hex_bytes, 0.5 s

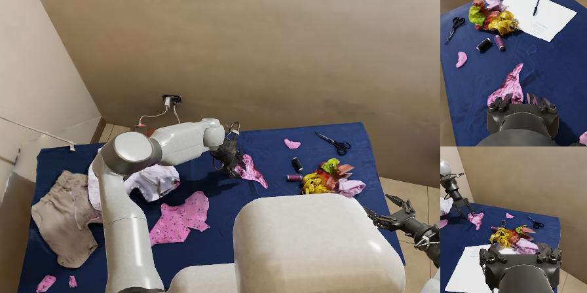R 475 1077 338, -38 58 72, 90 4 44, 89. L 69 1230 497, 44 89 -10, -40 9 -91, 38. Camera 1264, -1 90 44, 100 1 0

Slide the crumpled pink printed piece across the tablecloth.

8008008008008008000007B68018707D77F1810948
